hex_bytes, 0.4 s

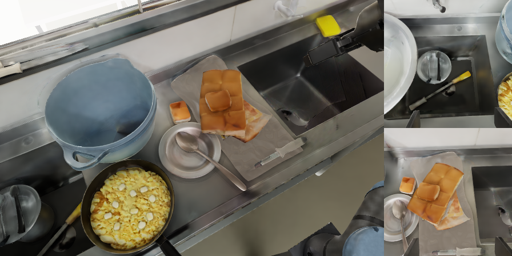R 269 357 394, -22 87 45, 89 0 45, 88. L -462 366 10, -21 88 42, 89 -1 46, 88. Camera 798, 0 86 52, 100 0 0

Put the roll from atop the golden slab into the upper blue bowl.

8247A992283B7B071E000800800800800800800000
